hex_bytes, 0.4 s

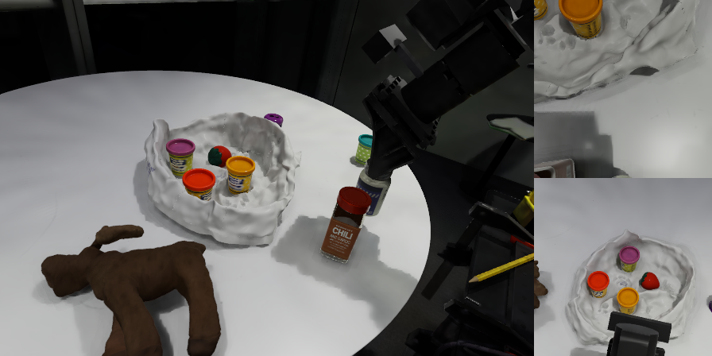R 197 226 383, -47 83 28, 50 0 86, 36. Camera 348, 7 57 82, 99 -13 0

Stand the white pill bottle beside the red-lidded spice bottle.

75C8098B78048017F8BAD
